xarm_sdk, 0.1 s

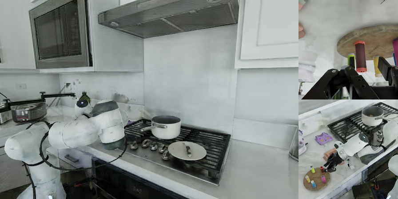R 453 -240 62, 74 -8 -67, 11 99 1, 42. Camera -811 -56 465, 82 -54 -17, -55 -84 -1
arm.set_servo_cartesian([452.7, -240.0, 61.7, 179.3, 48.0, 173.1])
arm.set_gripper_position(409)

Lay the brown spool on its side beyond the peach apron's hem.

arm.set_servo_cartesian([464.8, -247.0, 54.2, 179.9, 47.7, 171.6])
